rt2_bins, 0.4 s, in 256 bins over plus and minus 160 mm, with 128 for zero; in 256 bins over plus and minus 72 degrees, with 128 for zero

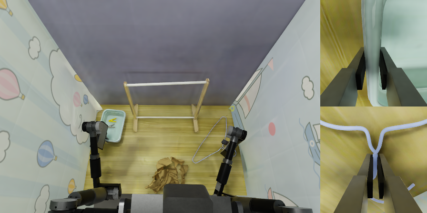R 397 -343 24, -1 3 -100, 77 -64 -2, 4. L 426 423 62, 5 -12 -99, 99 -9 6, 12. Camera 58 56 1307, 45 2 -89, 3 -100 -1

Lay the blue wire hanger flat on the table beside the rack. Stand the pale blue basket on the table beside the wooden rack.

0 128 128 123 129 128 128 255 128 128 128 128 128 128 255
